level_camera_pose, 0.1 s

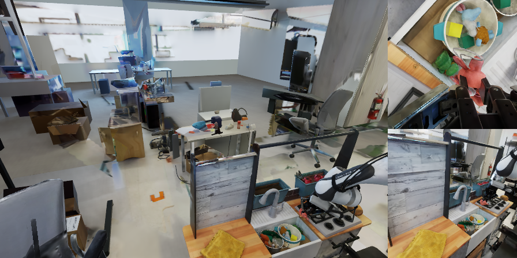R 636 877 770, -26 96 11, -84 -28 47, 20. Camera 972, 0 41 91, 100 0 0
R659719443474596511416472547020

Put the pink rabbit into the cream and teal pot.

R650721440470595505425473561000
